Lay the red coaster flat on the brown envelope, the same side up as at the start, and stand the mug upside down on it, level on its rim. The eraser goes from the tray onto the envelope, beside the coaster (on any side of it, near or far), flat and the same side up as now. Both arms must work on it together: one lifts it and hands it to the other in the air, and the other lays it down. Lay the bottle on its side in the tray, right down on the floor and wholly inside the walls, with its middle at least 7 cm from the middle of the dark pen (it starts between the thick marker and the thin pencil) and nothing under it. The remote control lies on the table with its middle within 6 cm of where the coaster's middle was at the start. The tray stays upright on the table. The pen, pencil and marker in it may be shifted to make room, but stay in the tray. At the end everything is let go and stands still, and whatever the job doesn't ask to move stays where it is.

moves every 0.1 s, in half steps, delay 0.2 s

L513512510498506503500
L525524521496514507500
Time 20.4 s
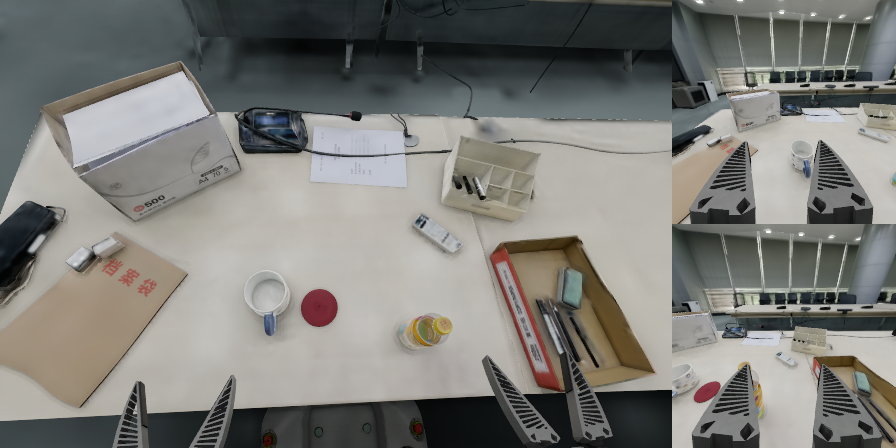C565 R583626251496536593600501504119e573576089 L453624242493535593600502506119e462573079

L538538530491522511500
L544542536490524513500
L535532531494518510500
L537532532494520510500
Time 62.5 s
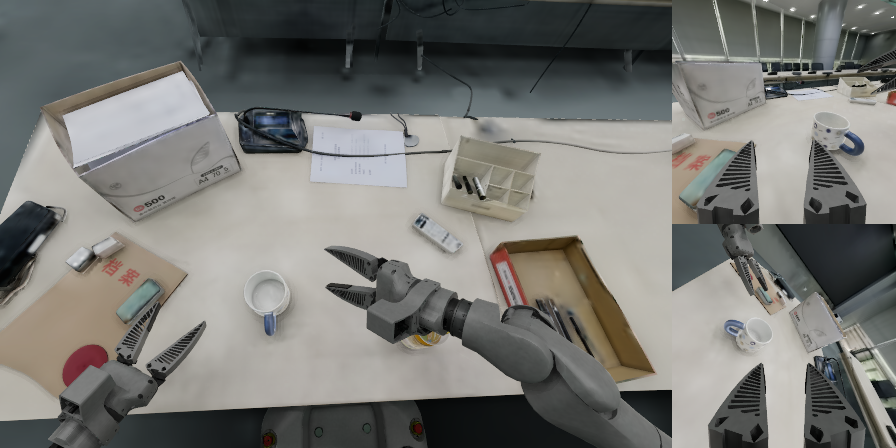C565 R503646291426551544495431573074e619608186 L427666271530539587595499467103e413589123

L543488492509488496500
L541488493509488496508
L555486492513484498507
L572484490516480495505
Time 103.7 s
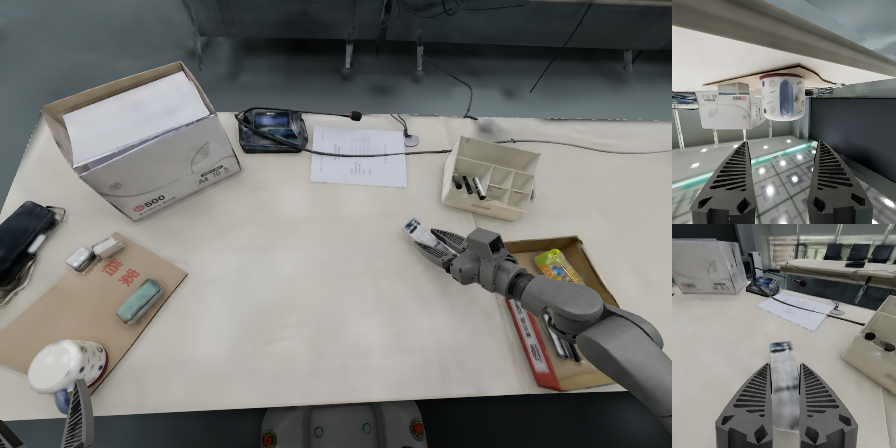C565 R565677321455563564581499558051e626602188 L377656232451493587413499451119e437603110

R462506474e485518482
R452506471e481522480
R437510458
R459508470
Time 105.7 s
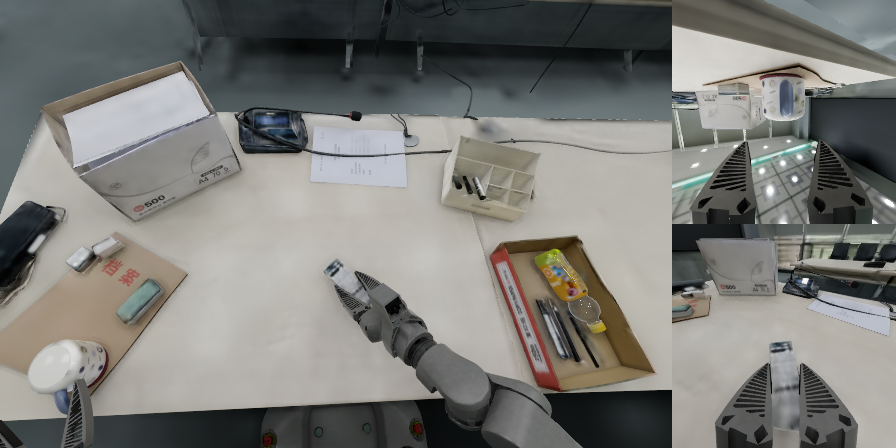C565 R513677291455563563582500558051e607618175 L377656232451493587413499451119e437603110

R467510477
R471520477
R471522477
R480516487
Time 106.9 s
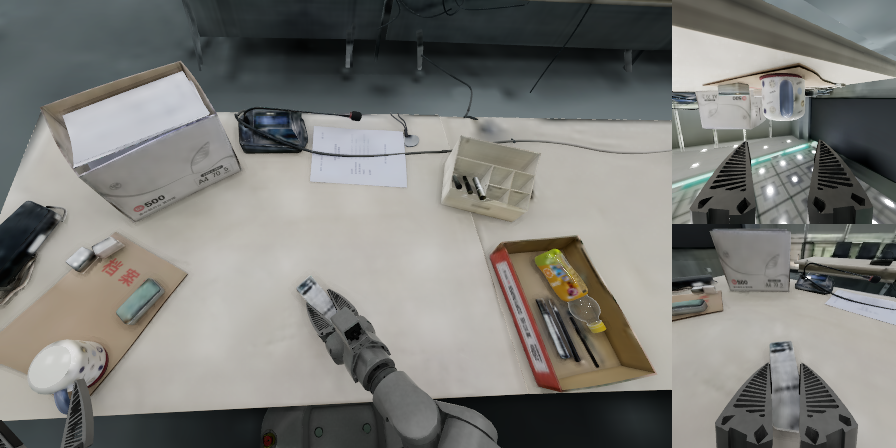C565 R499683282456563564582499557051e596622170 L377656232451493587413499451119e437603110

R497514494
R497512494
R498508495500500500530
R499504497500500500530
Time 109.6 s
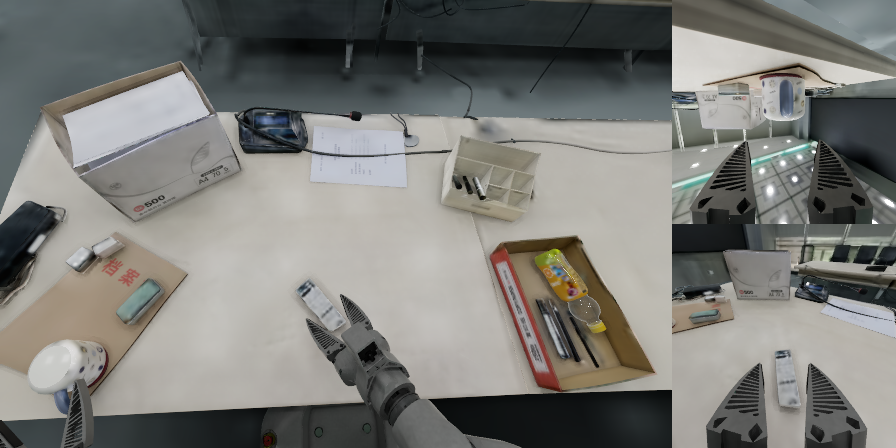C565 R503667274456563564582499557079e599621165 L377656232451493587413499451119e437603110

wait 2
R517484503498500499500
R532468504
R554470505497502496500
R569482504495502493500
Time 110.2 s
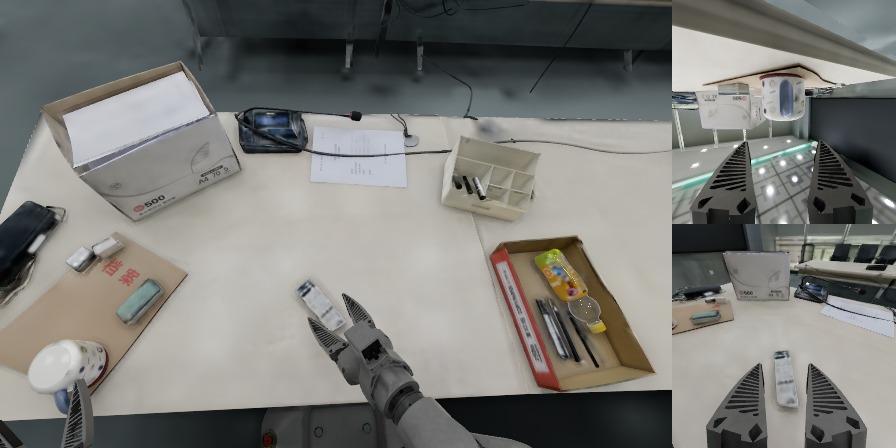C565 R505663275456563563582500557079e600621166 L377656232451493587413499451119e437603110

R571488503495502493500
R572492506497502494500
R573496504497500494500e558476512
R571498500495498493500e565472515
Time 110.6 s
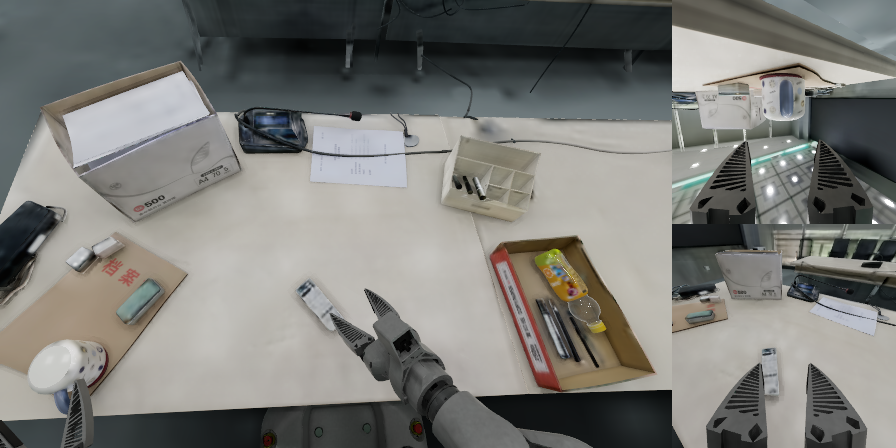C565 R517660276458566562583499556079e604619167 L377656232451493587413499451119e437603110

R552496509
R555494512500502496500
R566494509497502496500
R571498503494500494500e562460507
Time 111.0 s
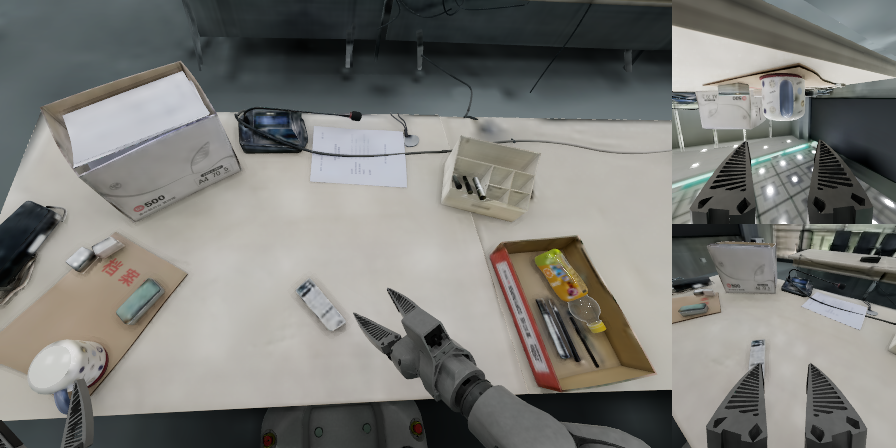C565 R529659277460569560582498557079e614615169 L377656232451493587413499451119e437603110

R545504498496500495500e551464510
R556498511500502496500
R571494517500502496500
R575502505496500495500
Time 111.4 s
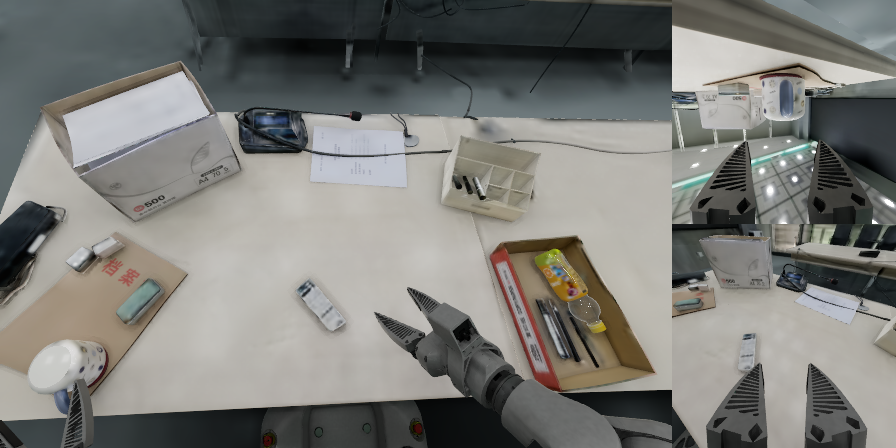C565 R540658277462572558582497557079e623609170 L377656232451493587413499451119e437603110

R547506499
R547508499496502495500
R561502502e545452493
R576504503496500495500e553442486
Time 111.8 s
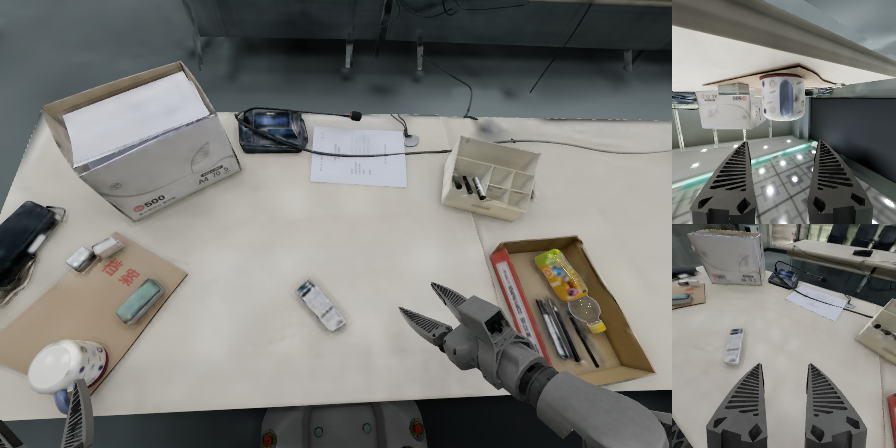C565 R552657279465573558583495556079e631603169 L377656232451493587413499451119e437603110

R549508498
R548508499
R562504505498500499500
R577510502497502496500
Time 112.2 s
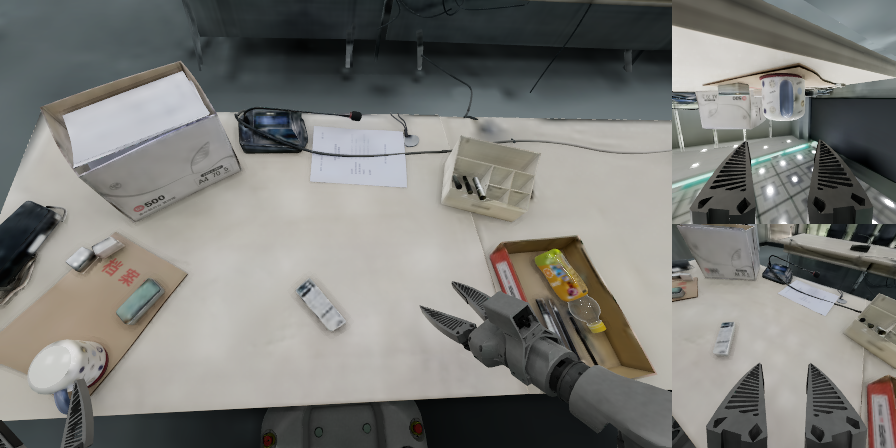C565 R564656280466575557583495556079e638595167 L377656232451493587413499451119e437603110

R549512495
R547512494497500498500
R562506500
R575510501497500496500
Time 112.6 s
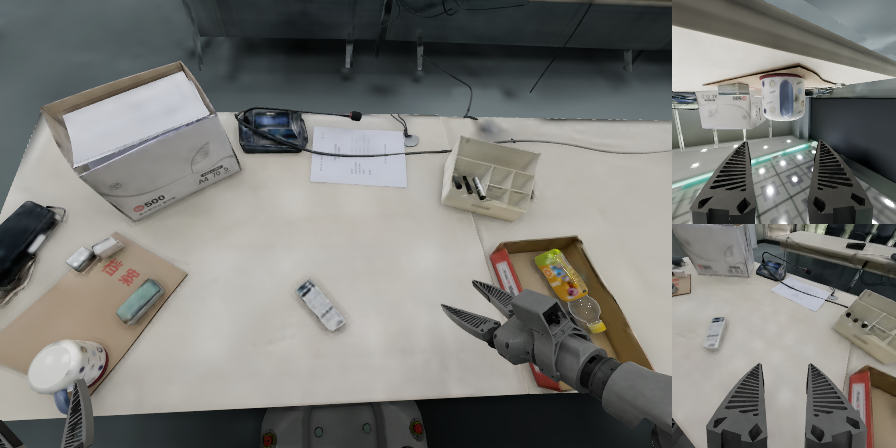C565 R576656281468576556583494556079e642589163 L377656232451493587413499451119e437603110

R547516494
R548512497499502497500e500500484
R563504503499502497500e499500477
R573510497499502497500
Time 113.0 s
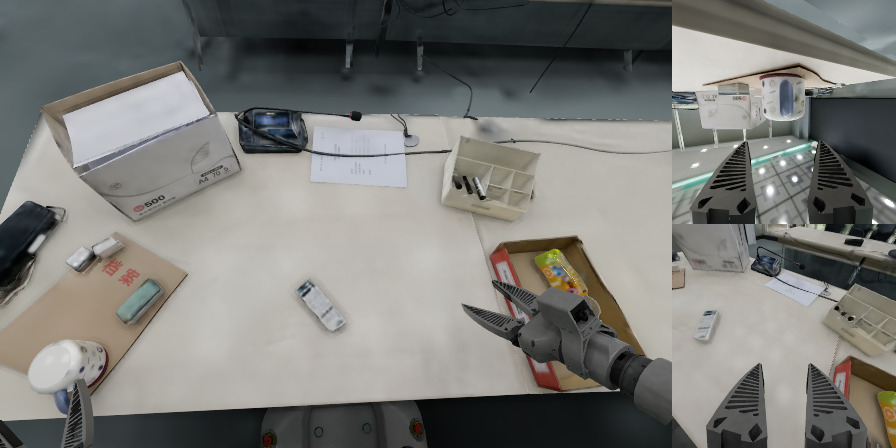C565 R587657281469577556583493556079e644585160 L377656232451493587413499451119e437603110

R548510497
R547514494498502499505
R564508501500504496505
R575510501499504493500
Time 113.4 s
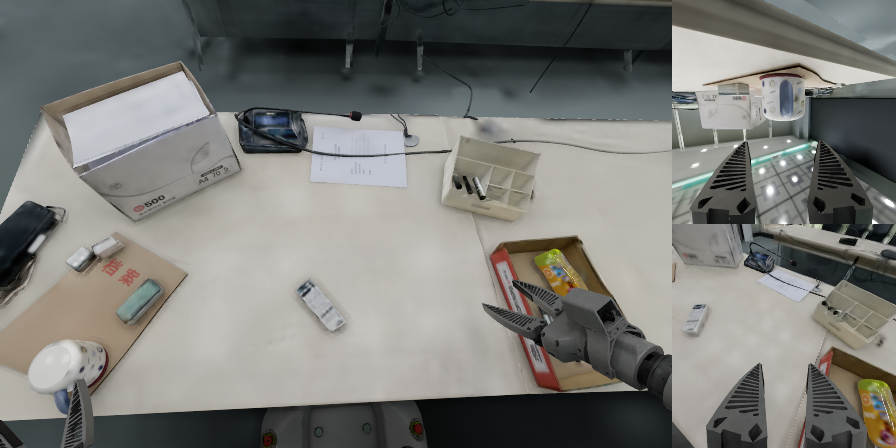C565 R598658281471578556583491555080e644585156 L377656232451493587413499451119e437603110

R545510498
R547508499499504497500
R564506501500504496500
R576510499501506494500
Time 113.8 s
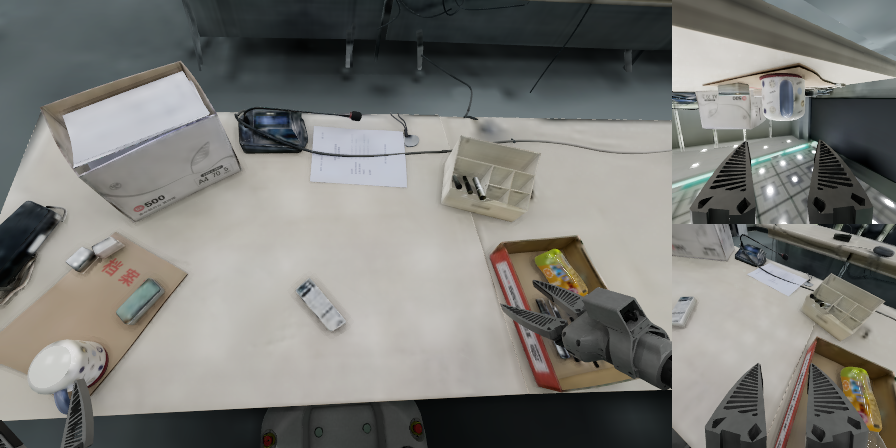C565 R610659282475579557584489553083e644583154 L377656232451493587413499451119e437603110

R548510497
R546510496500504496500
R563508498502504492500
R576510499502506492500
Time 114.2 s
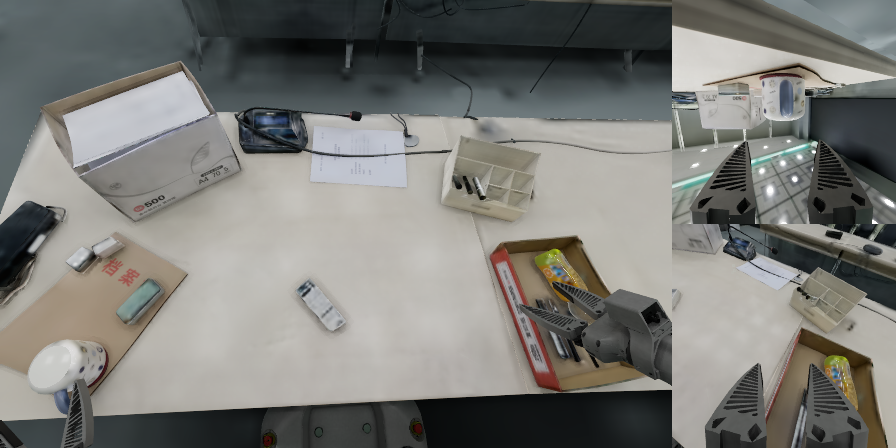C565 R622660282480579558586486550083e645582151 L377656232451493587413499451119e437603110

R546510496500504496500
R547508499501506494500
R564510501502506492500
R580512501503508490500
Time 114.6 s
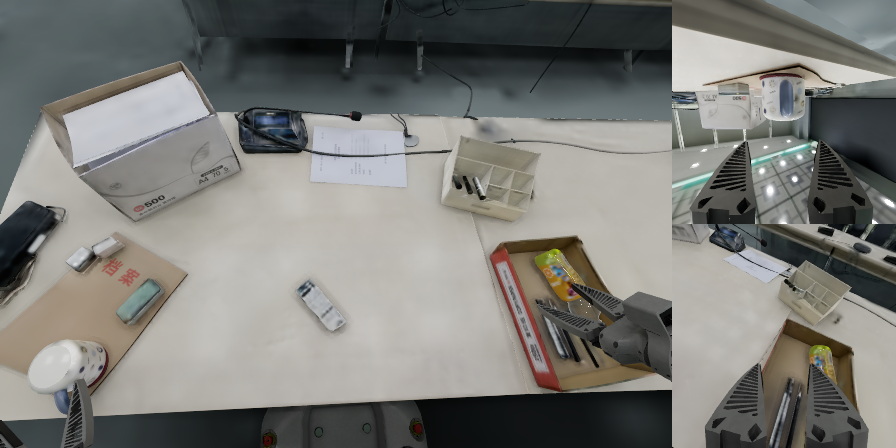C565 R633661281485580559587481546083e645582149 L377656232451493587413499451119e437603110

R550508500501506494500
R543510501501504494500
R550510505502504492500
R550512505502504492500
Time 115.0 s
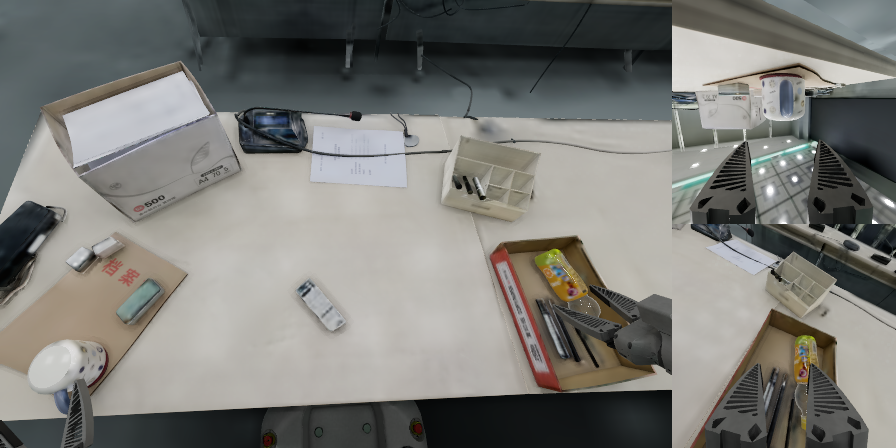C565 R645663281493579560588476542083e644582148 L377656232451493587413499451119e437603110

R543510506501504494500e495510502
R536506506503504495500e495510502
R523506508
R518508508
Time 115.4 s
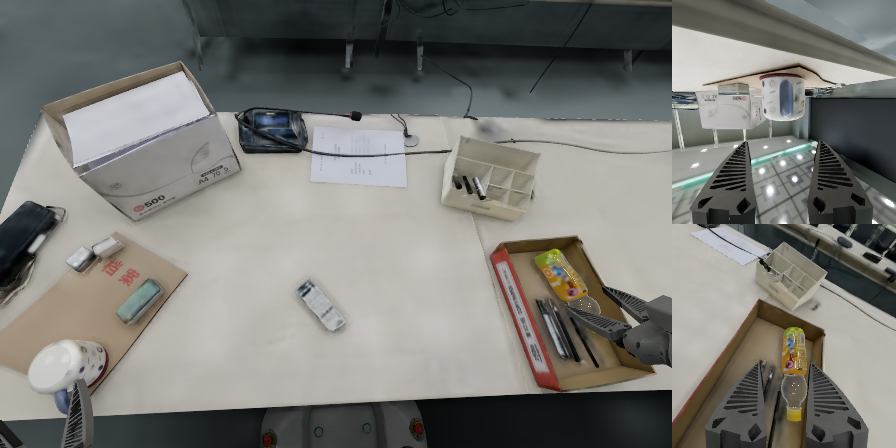C565 R653665281497579561588473540083e644583149 L377656232451493587413499451119e437603110

R516506511502502497500
R510504510
R514502512
R516502511
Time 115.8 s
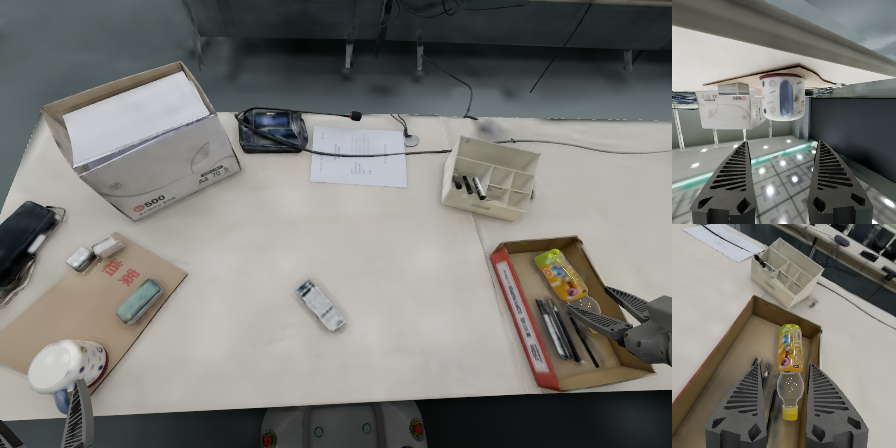C565 R655667282498579561588472539083e644583149 L377656232451493587413499451119e437603110

R516502513
R515502511502502497500
R509498509
R508496507
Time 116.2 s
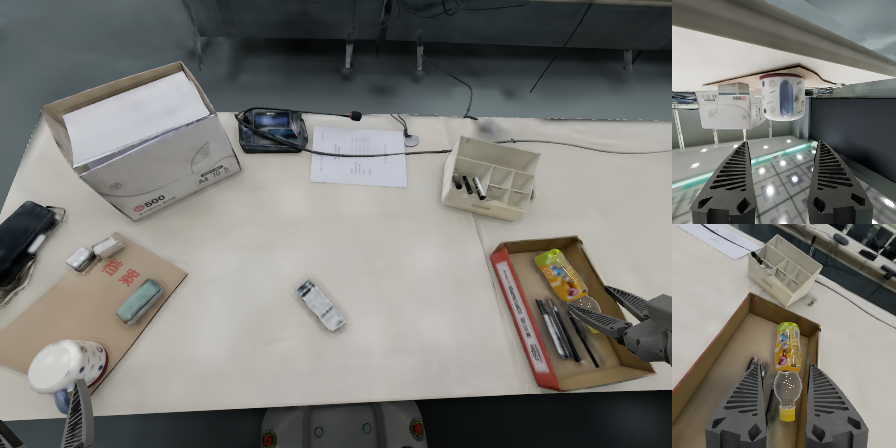C565 R657669283499579561588472538083e644584150 L377656232451493587413499451119e437603110

R506498506
R506498506
R506498506
R505498503
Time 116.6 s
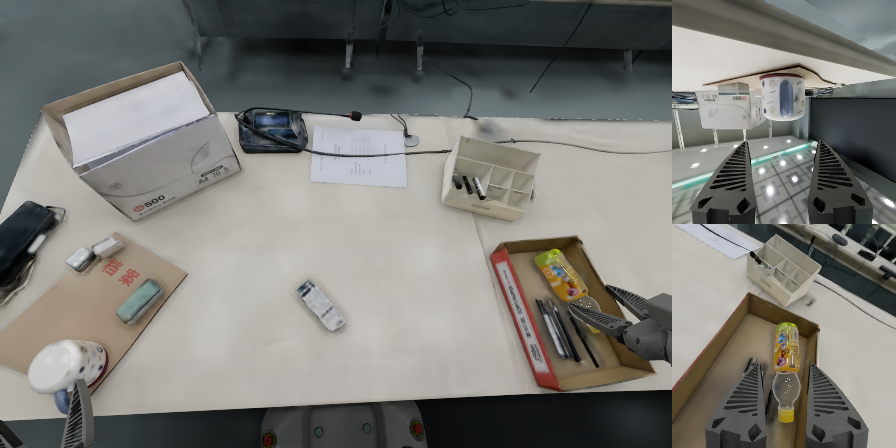C565 R658669283500579561588471538083e644584150 L377656232451493587413499451119e437603110

R504500500
hold
hold
hold
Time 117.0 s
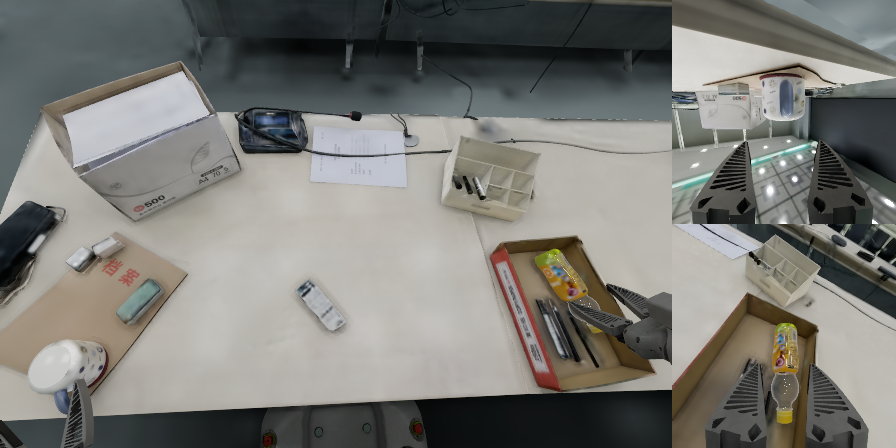C565 R658668284500579562588471537083e644584151 L377656232451493587413499451119e437603110

R500522521
R499542538500502500500
R498526556
R501508556505502498500
R500506546
R497506537
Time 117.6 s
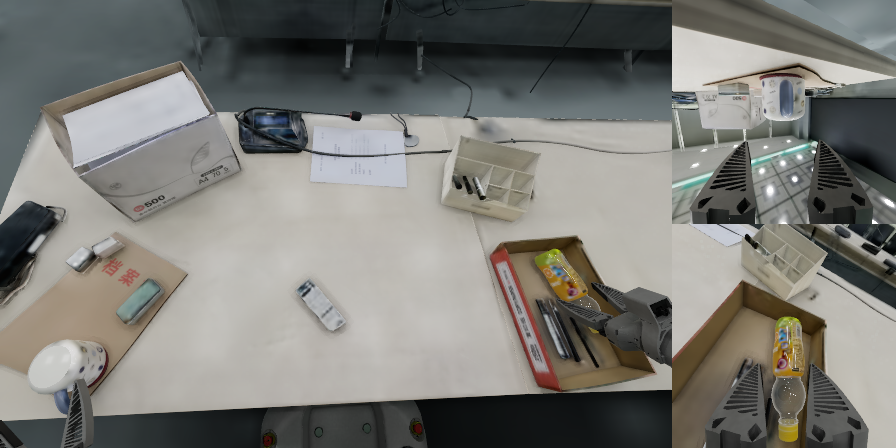C565 R658678289502580560588470537083e643587158 L377656232451493587413499451119e437603110

R499504531
R501502528
R499502522e488518514
R496502519e490518510
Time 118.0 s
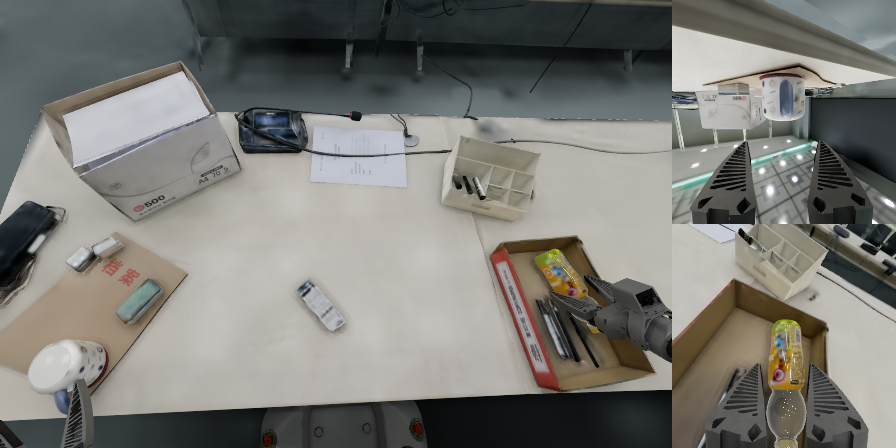C565 R658681293502579561588470536083e642589162 L377656232451493587413499451119e437603110

R490508510
R492508507
R491506509
R489508508
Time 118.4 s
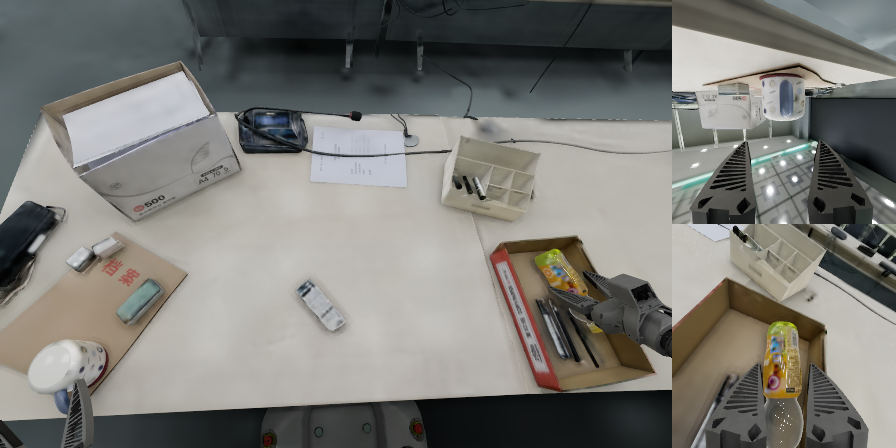C565 R660682296504579562588469535083e640591164 L377656232451493587413499451119e437603110

R489504508500500504467
R488500505500500504467
R490498501501498503481
R490502497501498503482
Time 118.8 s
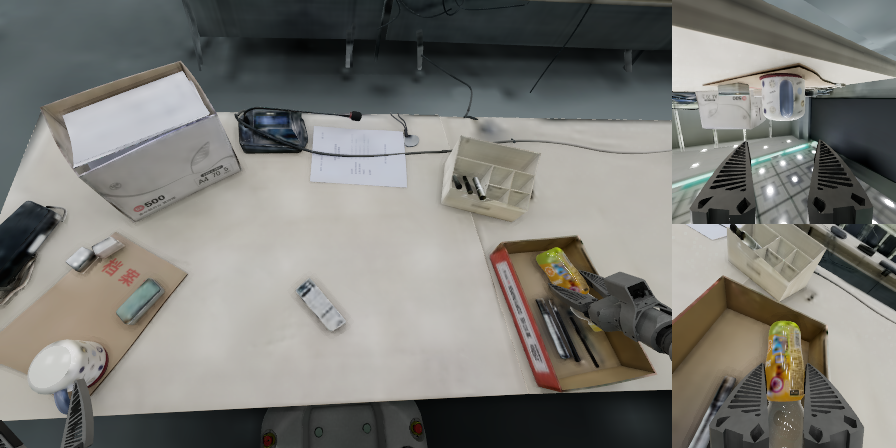C565 R660683298504578562589469534069e640592165 L377656232451493587413499451119e437603110

R489500499501498503482
R491500500499498502483
R491500500
R496500500
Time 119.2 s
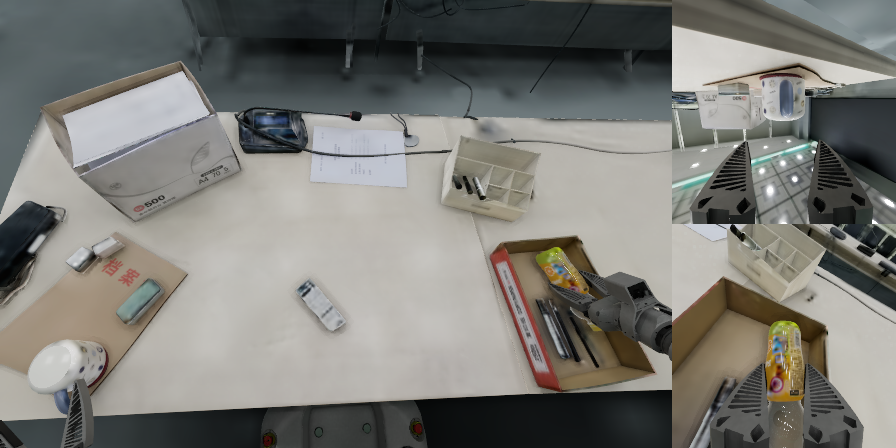C565 R659683297503578562589469535069e640592165 L377656232451493587413499451119e437603110

R496500500
hold
hold
R500496500
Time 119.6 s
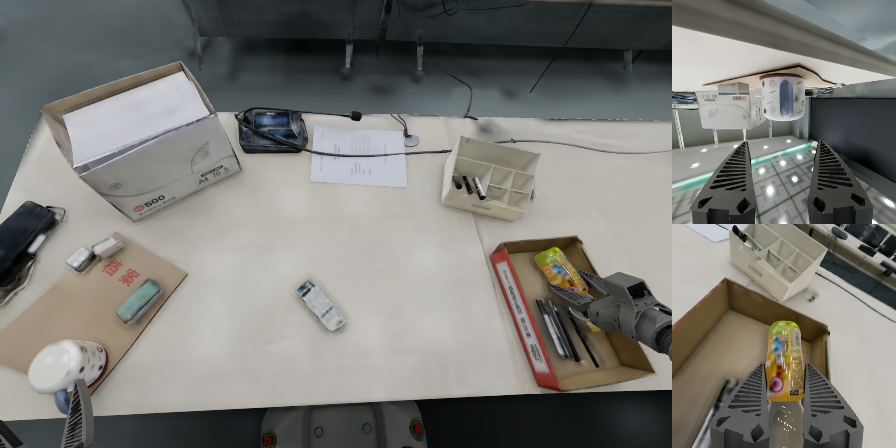C565 R658683297502579562589470535069e640592165 L377656232451493587413499451119e437603110

R502490501
R508492502
R512500500
R515502502
R510498506
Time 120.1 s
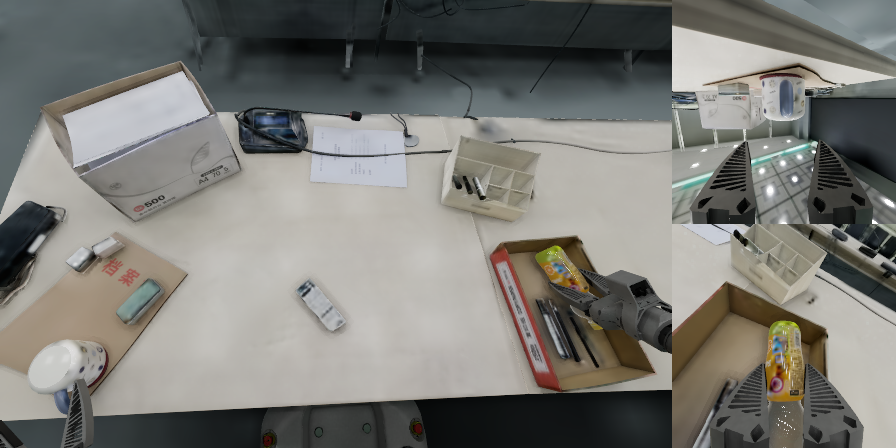C565 R659682297502579562588470536069e640592166 L377656232451493587413499451119e437603110

R508500507
R506504506
R504504505
R503502504
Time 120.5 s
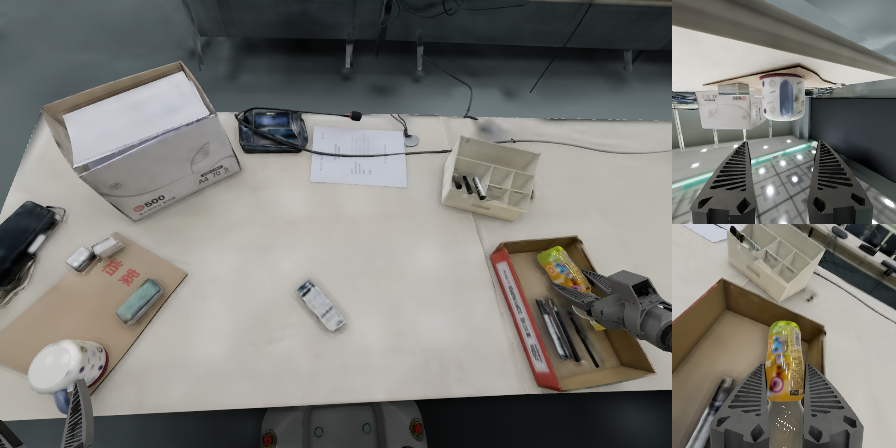C565 R660683298502579561589470536069e640592167 L377656232451493587413499451119e437603110

R503500504500500500514
R502500501500500500511
R503498502500500500509
hold
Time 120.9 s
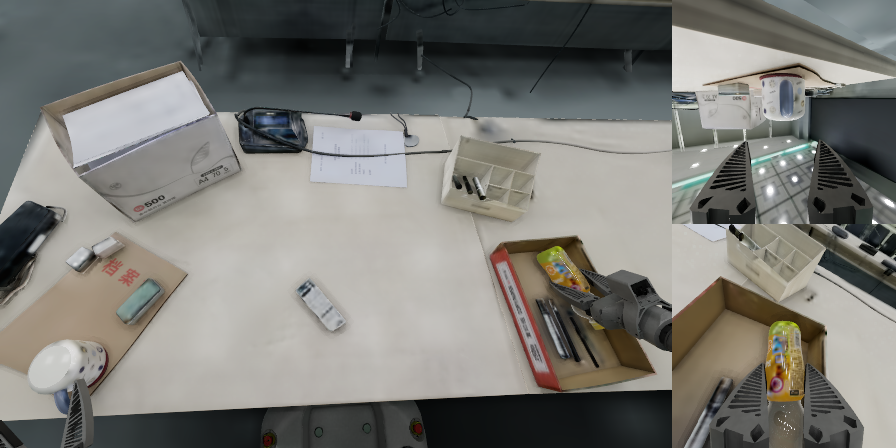C565 R660683298502579561589470536074e640592167 L377656232451493587413499451119e437603110

hold
hold
hold
hold
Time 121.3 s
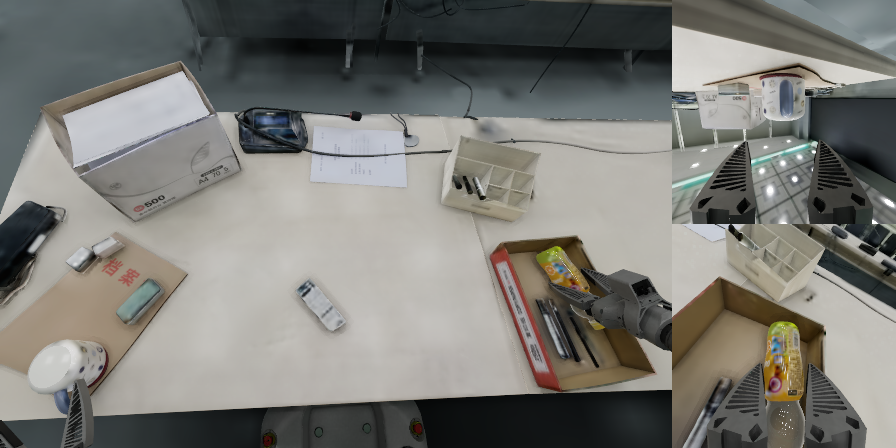C565 R661683298502579561589470535078e640592167 L377656232451493587413499451119e437603110

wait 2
R498478483
R499456465
R499448440
R502446426
R499454428
